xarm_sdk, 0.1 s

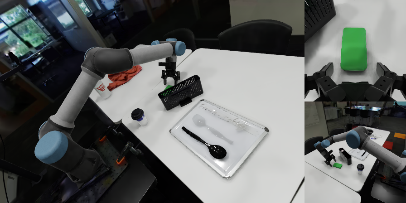R 700 102 30, -57 -7 -82, -13 99 0, 85. Camera 196 -630 677, 31 72 -62, 66 -63 -40
arm.set_servo_cartesian([700.4, 102.0, 30.0, 179.8, -34.9, -172.2])
arm.set_gripper_position(847)

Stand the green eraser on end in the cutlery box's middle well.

arm.set_servo_cartesian([697.7, 99.1, 26.1, 180.0, -34.9, -172.3])
arm.set_gripper_position(849)
